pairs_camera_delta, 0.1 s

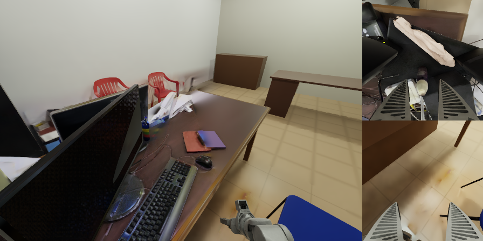R 275 525 771, 3 47 88, 100 -2 -2, 119. L -563 456 150, -19 77 61, -56 42 -71, 73. Base. Camera 670, 0 -86 -50

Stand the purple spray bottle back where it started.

R: position x=+0 y=+0 z=+0 | L: position x=-1 y=+5 z=+4 grip=-1 | base forward=+0 left=+0 turn_left=+0.0
